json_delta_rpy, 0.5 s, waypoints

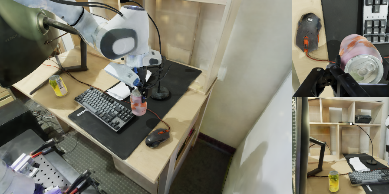R 511 -143 169, -1 1 -100, 14 99 1, 65. Camera 105 -478 624, 61 44 -65, 58 -81 -1

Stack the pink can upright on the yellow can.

{"arm": {"position": {"x": -31.6, "y": 188.1, "z": 47.3}, "rotation": {"roll": -0.4, "pitch": -0.4, "yaw": 7.4}, "grip": 0.72}}
